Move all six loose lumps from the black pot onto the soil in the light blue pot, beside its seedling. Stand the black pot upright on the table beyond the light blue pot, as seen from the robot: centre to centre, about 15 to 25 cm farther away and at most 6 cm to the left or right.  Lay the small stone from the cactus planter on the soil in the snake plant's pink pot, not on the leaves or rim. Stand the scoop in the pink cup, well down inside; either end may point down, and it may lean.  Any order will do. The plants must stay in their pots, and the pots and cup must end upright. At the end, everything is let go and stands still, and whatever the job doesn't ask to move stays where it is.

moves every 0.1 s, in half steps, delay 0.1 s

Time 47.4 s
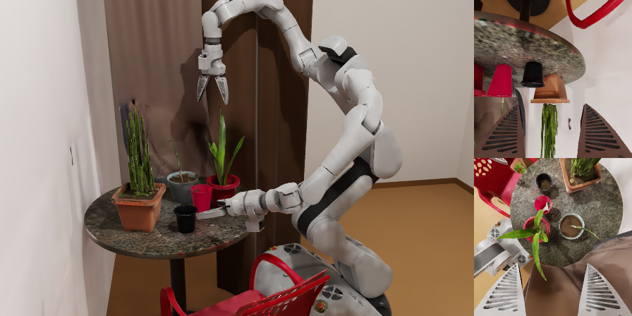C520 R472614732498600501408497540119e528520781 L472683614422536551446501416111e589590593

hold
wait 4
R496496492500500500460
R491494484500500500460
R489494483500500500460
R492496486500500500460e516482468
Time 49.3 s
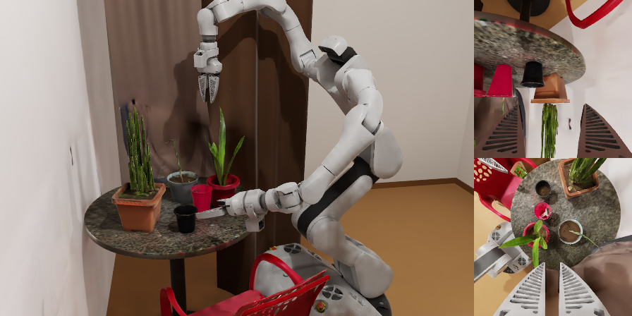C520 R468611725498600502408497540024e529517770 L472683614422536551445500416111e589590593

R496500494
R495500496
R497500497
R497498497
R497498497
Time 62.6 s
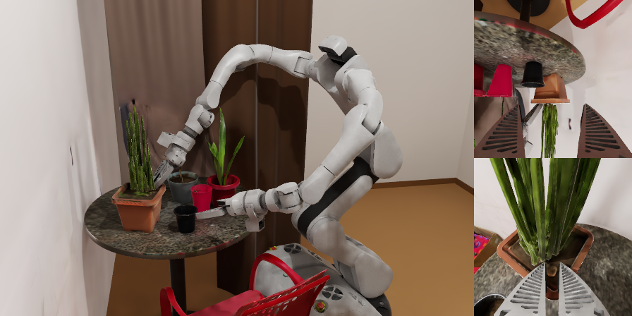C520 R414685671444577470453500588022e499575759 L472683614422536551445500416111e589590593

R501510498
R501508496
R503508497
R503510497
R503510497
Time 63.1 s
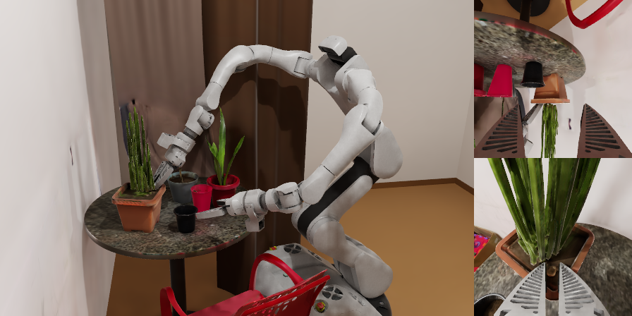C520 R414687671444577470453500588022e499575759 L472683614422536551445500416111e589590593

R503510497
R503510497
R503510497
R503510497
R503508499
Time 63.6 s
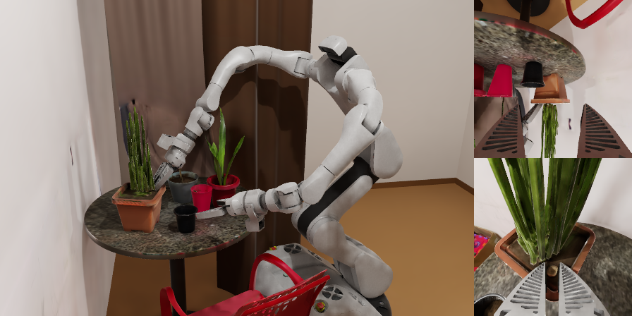C520 R414688671444577470453500588023e499576759 L472683614422536551445500416111e589590593

R504508500
R504508500
R504508500
R504506500
R504506500
R504506501
R504504501
R504504501
R504504501
R504504501
R504504501
R504504501
R504504501
R504504501
R504504501
R504504501501500498495
R504504501501500498495
R504504501501500498495
R503502499501500498495
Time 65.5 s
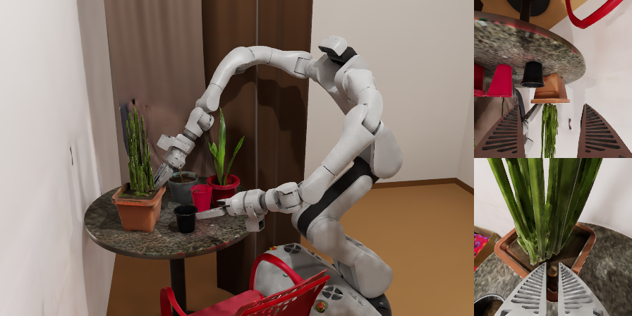C520 R413688671444577470453500588019e499577759 L472683614422536551445500416111e589590593

R503502499500500500495
R503502499500500500495
R503502499500500500508
hold
hold
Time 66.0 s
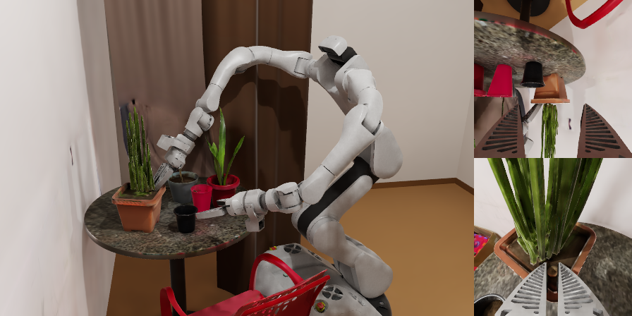C520 R413688671444577470453500588019e499577758 L472683614422536551445500416111e589590593

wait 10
R503498499
R503496499
R503492499
R500486500
R500478500
R500472500
R500466500
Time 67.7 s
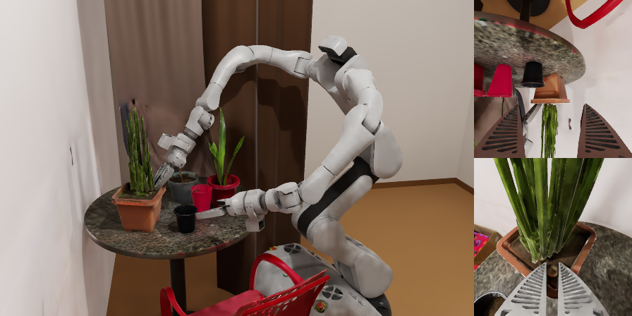C520 R415687671445578471452500588019e499575759 L472683614422536551445500416111e589590593

R500460500
R507460494
R510462489
R505470487
R498474489497502501495
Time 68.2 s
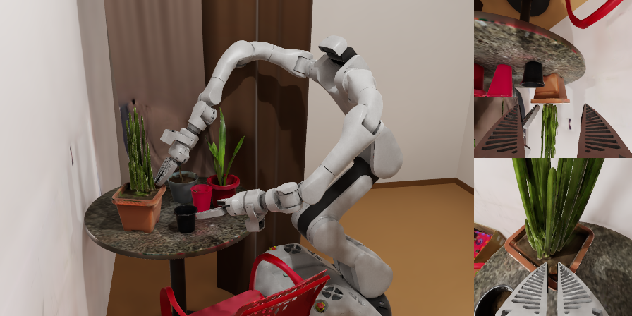C520 R418682671445578471452499588016e500571760 L472683614422536551445500416111e589590593

R497480490497502501495
R500500500500500500495
R500500500500500500495
R498496499
R495492496
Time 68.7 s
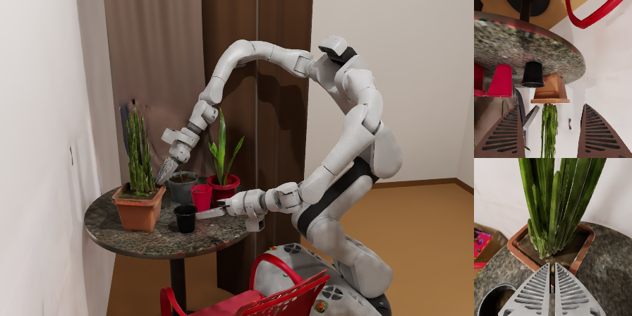C520 R419682671446579471453500588005e500570760 L472683614422536551445500416111e589590593

R494492498
R494492498
R495492496
R490488498499500502520
R485484499499500504520
R485486499497500503512
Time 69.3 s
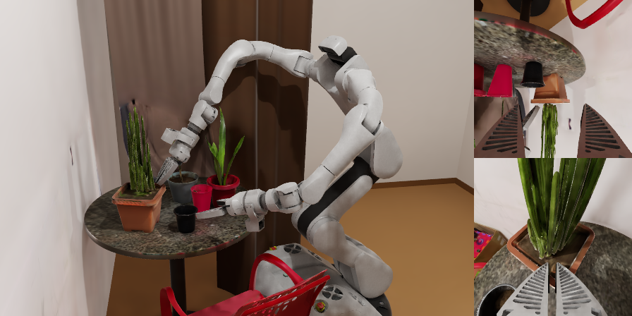C520 R419682671445579471453500588016e500570760 L472683614422536551445500416111e589590593

R487490500
R489492500
R490492498
R487492500
R489494500
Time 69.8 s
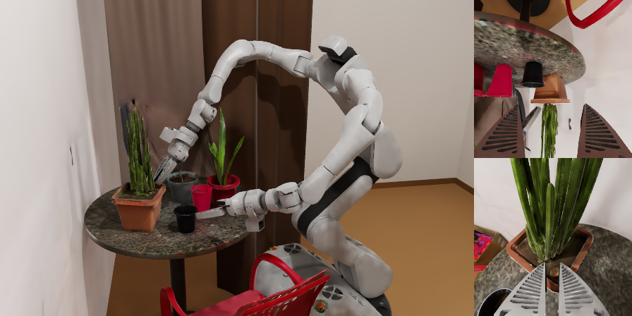C520 R417680671445578470453501588023e500570761 L472683614422536551445500416111e589590593

R492496499499500502500
R496498500
hold
hold
R496498499
R496498499
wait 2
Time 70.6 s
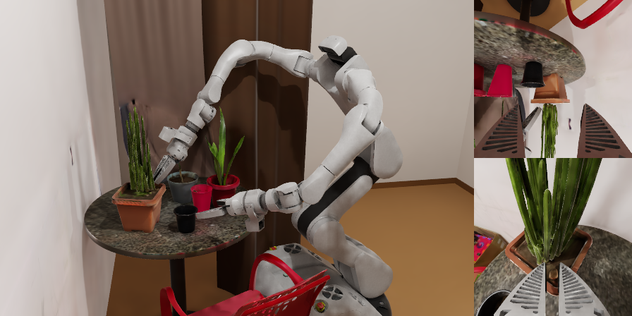C520 R416680671444577470453500588023e500570761 L472683614422536551445500416111e589590593

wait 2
R497506501502500501476
R496510500502500501476
R496512500502500501493
R497512501
R498512499
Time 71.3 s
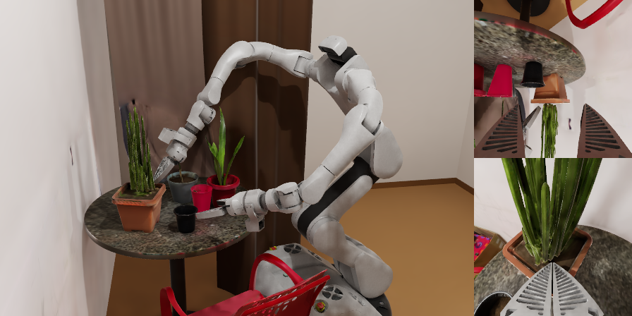C520 R415682671444577471453500588000e500571760 L472683614422536551445500416111e589590593

R498510499
R499508497
R497506497
R497506497
R499506497
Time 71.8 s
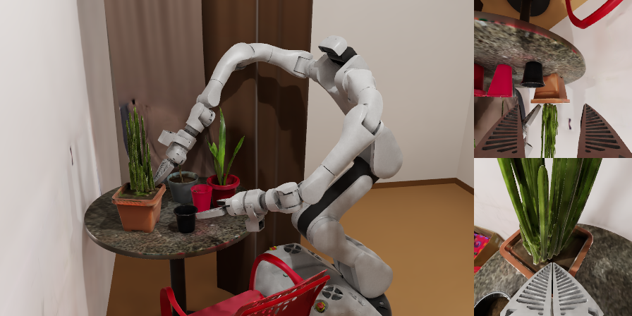C520 R415684671444577471453499588000e499573760 L472683614422536551445500416111e589590593

R499506497
R497504497
R497502497
R499502497
R499504497
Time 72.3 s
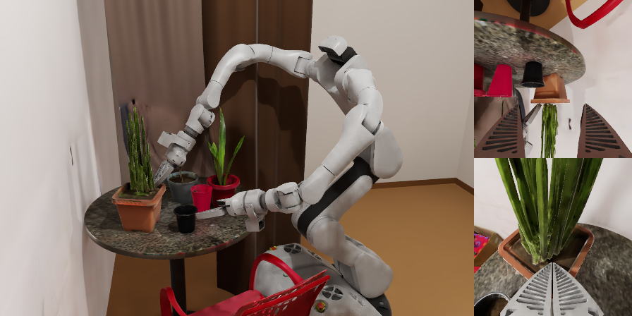C520 R415685671444577471453499588000e499574759 L472683614422536551445500416111e589590593

R499504497
R499504497
R499504497
R501504498
R501506498
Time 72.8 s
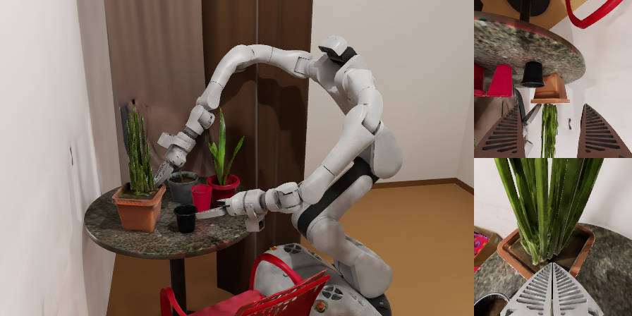C520 R414686671444577471453499588000e499575759 L472683614422536551445500416111e589590593

R502508501
R502508501
R504506501
R504506501
R504506501
R504506501
R506506502
R506508502
R506506502
R506506502
R506506502
R506506502
R506506502
R506506502
R504506501
R502508501
R499510502
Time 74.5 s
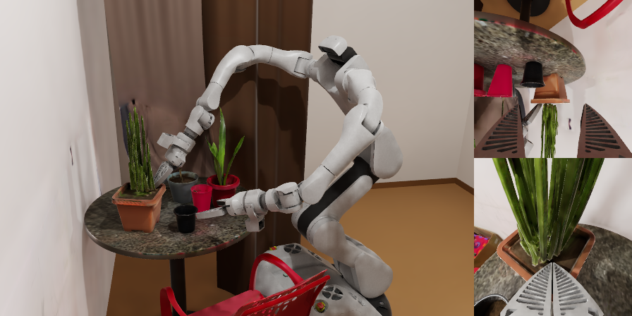C520 R414686670443577470453499588000e499575759 L472683614422536551445500416111e589590593

R501510503
R500510504
R500510504
R500510504
R504510506
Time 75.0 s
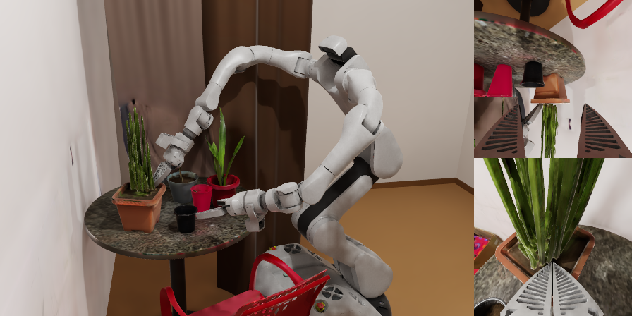C520 R412686670443577470453500588000e499576758 L472683614422536551445500416111e589590593

R507510505
R507508505
R507506505
R507504505
R507502505
R507498505
R505494504
R503486503
R501480503
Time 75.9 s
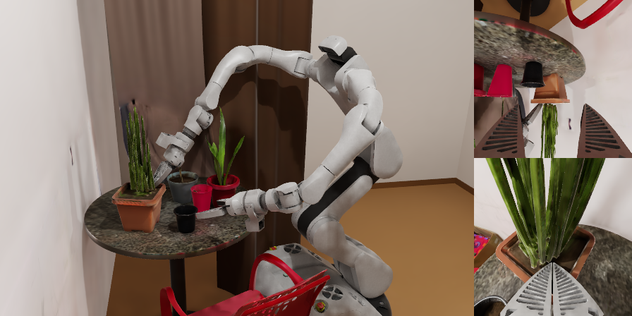C520 R413686670444577470453499588000e499576758 L472683614422536551445500416111e589590593

R501484503500502500524
R504492501500502500524
R505494498498502499518
R503494497
R503492497
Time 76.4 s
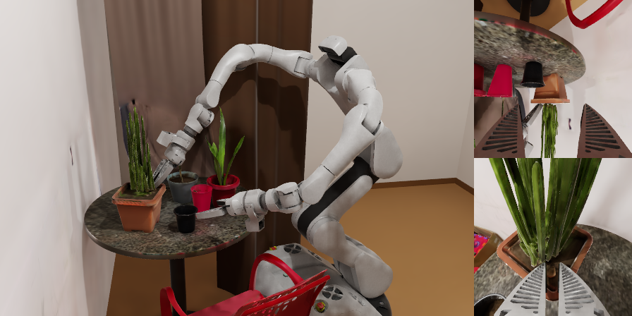C520 R414684671444577471453499588022e499574759 L472683614422536551445500416111e589590593

R505492498
R505492498
R501492498
R499494497
R499494497
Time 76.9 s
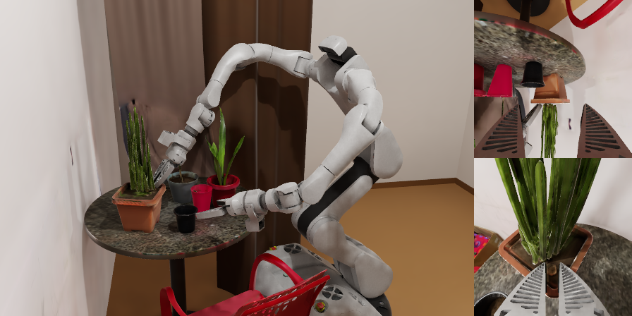C520 R415684671444577471453499588022e499573760 L472683614422536551445500416111e589590593

R499494497
R499494497
R499494497
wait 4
R500504500
R500508500
R500512500
R501514498
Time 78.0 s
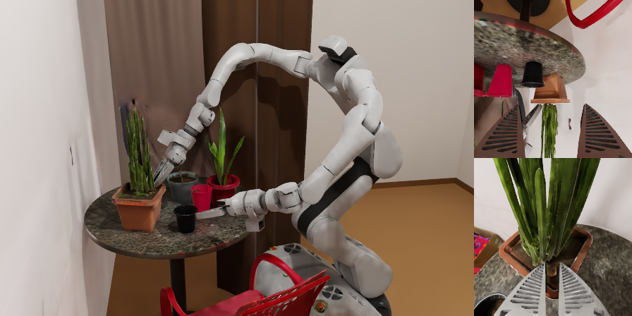C520 R414684671444577471454500589022e499573760 L472683614422536551445500416111e589590593

R501512498
R501512498
R501510498
R501510498
R501510498
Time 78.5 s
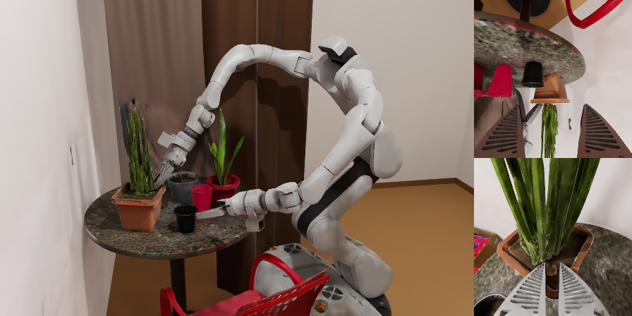C520 R414686671444577471454500589022e499575759 L472683614422536551445500416111e589590593

R501510498
R500508500
R500508500
R500508500
R500510500
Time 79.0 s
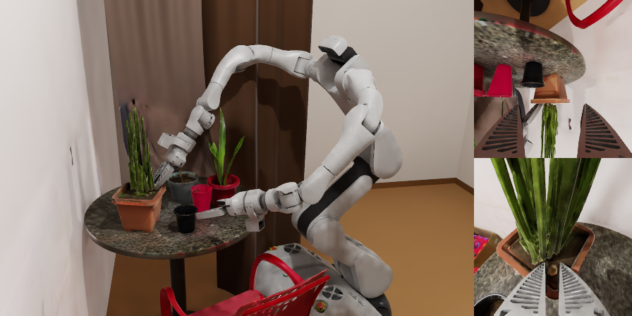C520 R414687671444577471454500589022e499575759 L472683614422536551445500416111e589590593

R500510500
R500510500
R500510500
R500510500
R500508500
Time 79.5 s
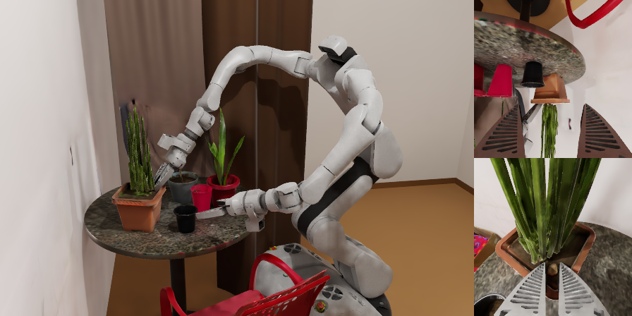C520 R414688671444577471454500589022e499576759 L472683614422536551445500416111e589590593

R499506502
R499506502
R499506502
R502506501
R502504501
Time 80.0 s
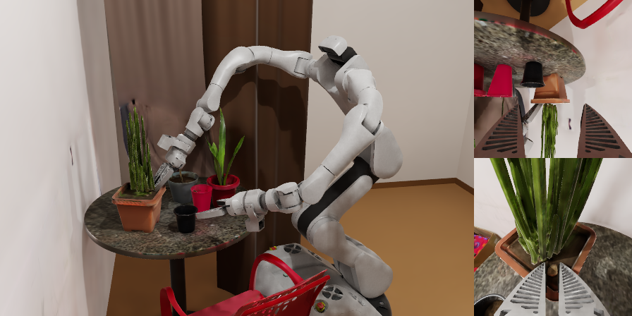C520 R414688670443577471454500589022e499577758 L472683614422536551445500416111e589590593

R501504503
R501504503
R501504503
R501502503
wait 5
R501502503500500500495
R501502503500500500495
R502502501500500500495
R503502499501500498495
R502502501501500498495
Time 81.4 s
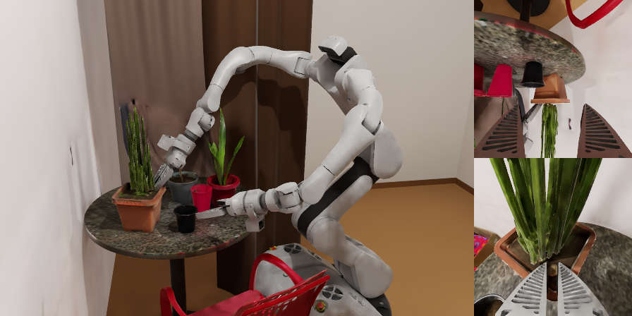C520 R414688671443577471454500589017e499577759 L472683614422536551445500416111e589590593

R502502501500500500495
R503502499500500500508
hold
hold
hold
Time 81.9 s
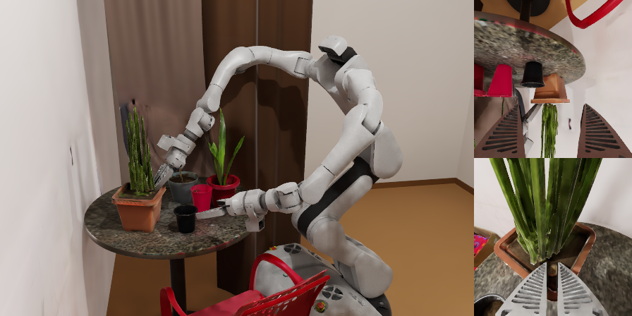C520 R414688671443577471454500589017e499577758 L472683614422536551445500416111e589590593

R503498499
R503494499
R501492498
R501488498
R499484497
R497480497
R495476496
R495474496
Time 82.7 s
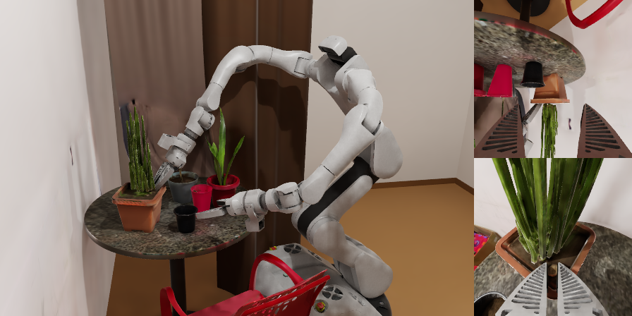C520 R415687671444578471453499588017e499575759 L472683614422536551445500416111e589590593

R495472496
R497472497
R498472495
R500474496
R505474493
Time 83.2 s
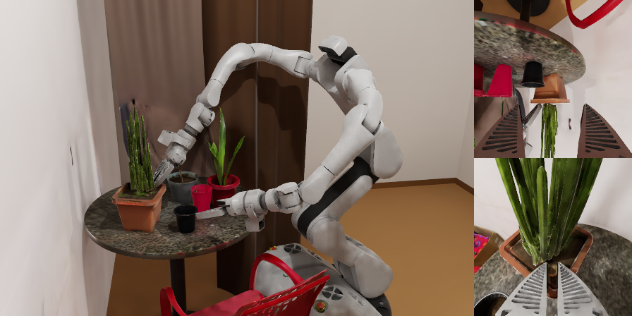C520 R415683671444578471453499588017e500573759 L472683614422536551445500416111e589590593

R508472490
R507474488
R502476488
R502480490
R500482489
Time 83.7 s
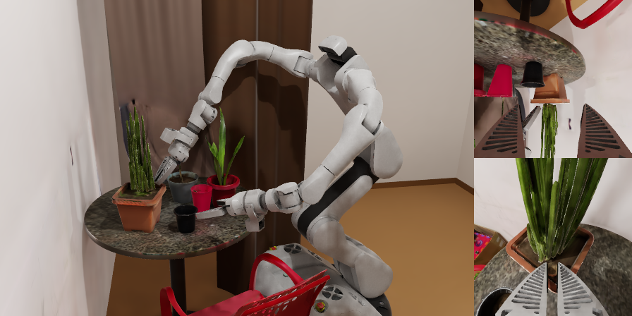C520 R418681670444578471453499588017e500570760 L472683614422536551445500416111e589590593

R500482489
R500482489
R499484491
R499484491
R497484490
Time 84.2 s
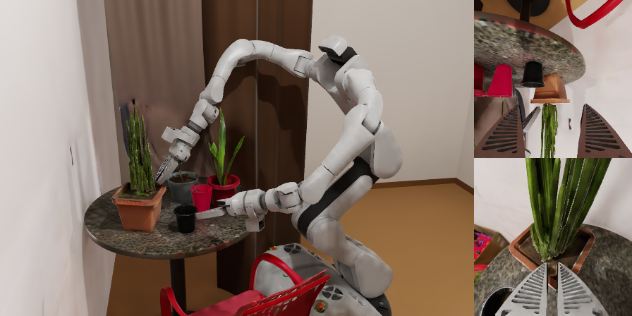C520 R419680670444578471453499588017e500569760 L472683614422536551445500416111e589590593

R497484490
R497484490
R499484491
R499484491
R500486489
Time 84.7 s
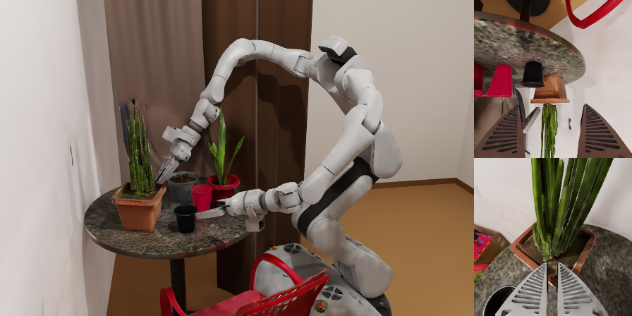C520 R420679669444578471453499588017e500569760 L472683614422536551445500416111e589590593

R498484489e499504504
R498484489e499504504
R499494497
R501494496
R502492494
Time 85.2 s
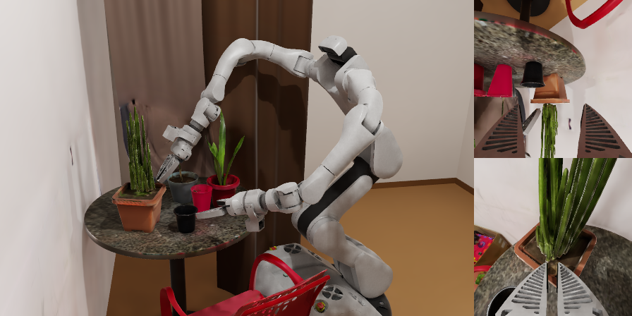C520 R421678668444578471454499589017e500569760 L472683614422536551445500416111e589590593

R500490494
R496488492
R494488493
R494488493
R494488493
R493488495
R495490496
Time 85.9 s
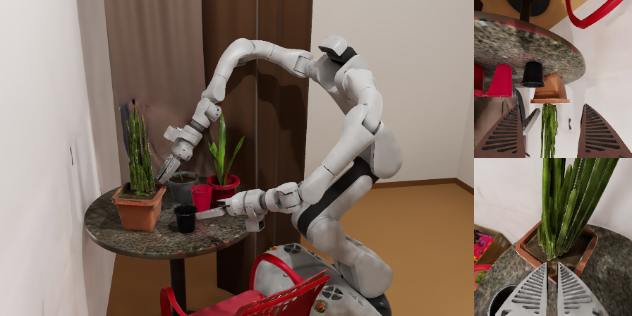C520 R422678667444578471453499588017e500569760 L472683614422536551445500416111e589590593

R497492497
R498496499
hold
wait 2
R505500491500496500500e501500498
R524500469503484499500e501498492
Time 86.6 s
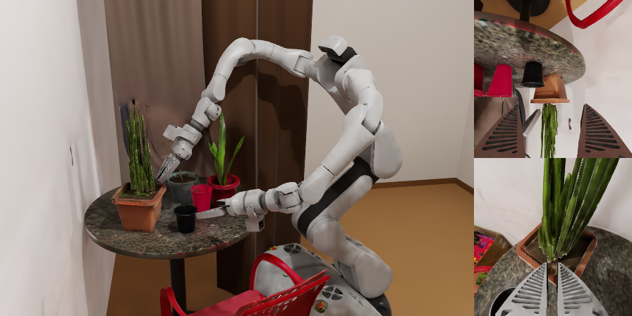C520 R421677667444577471453499588017e500568760 L472683614422536551445500416111e589590593

R554502439505466498500e503494486
R585506420507452498500e505490481
R614514416510440495500e507486475
R644526427518430492500e509486471
R662536455525426490500e511484466
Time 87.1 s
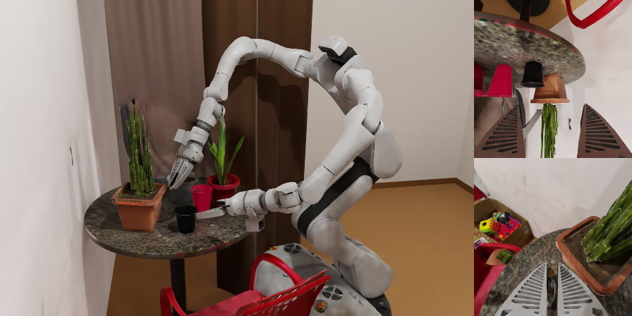C520 R440678650459580456423496564017e501566756 L472683614422536551445500416111e589590593

R665544493532428488500e511482464
R660548534538430489500e514482462
R643546574547434489500e516482463
R616536607552442492500e516482461
R583522627554450492500e518484462
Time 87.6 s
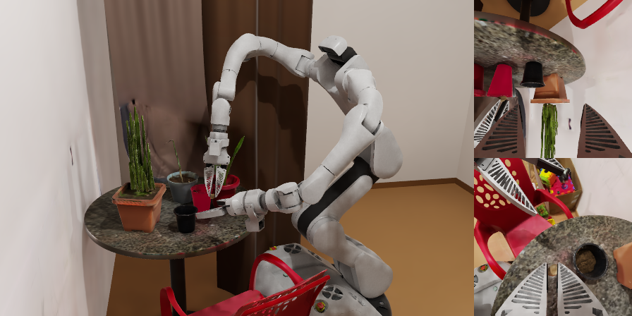C520 R478689656492595470400494505017e504563747 L472683614422536551445500416111e589590593

R554506637555460497500e518484464
R528488632551472500500e519486466
R511474619548480503500e517486470
R499466602541486504500e516490474
R492466578532492505500e514490480
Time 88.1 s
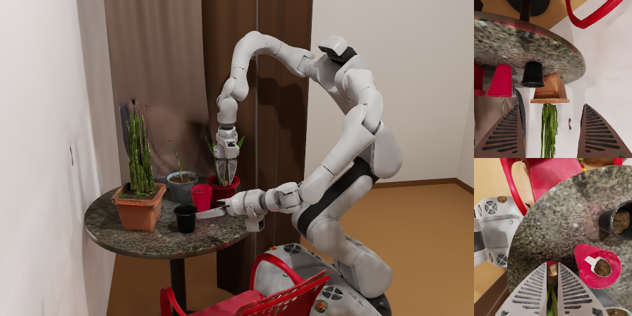C520 R487687687497599512403501474017e508559740 L472683614422536551445500416111e589590593

R493472555523496506500e510492484
R496482533514498503500e506496489
R501492515506500500500e503498497
R502496507
R500498506
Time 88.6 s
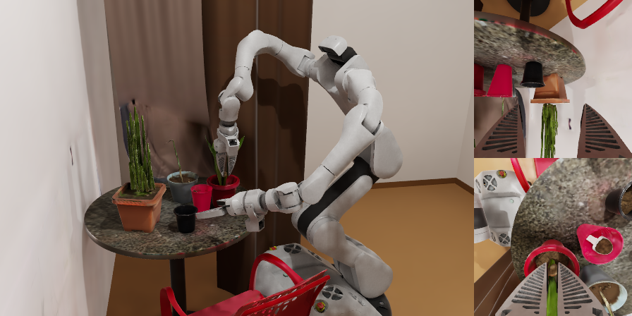C520 R486683696494597525404502471017e510558737 L472683614422536551445500416111e589590593

R498500506
R500500506
R500500504
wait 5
R500512504
R500524506
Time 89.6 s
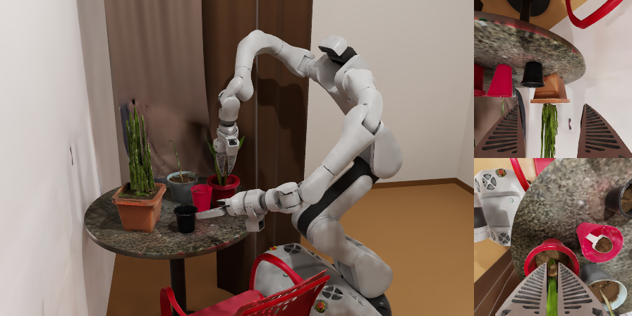C520 R486683697494596526404502471017e510558736 L472683614422536551445500416111e589590593

R502532507
R504532506
R504530506
R502528505
R503526503499498497500
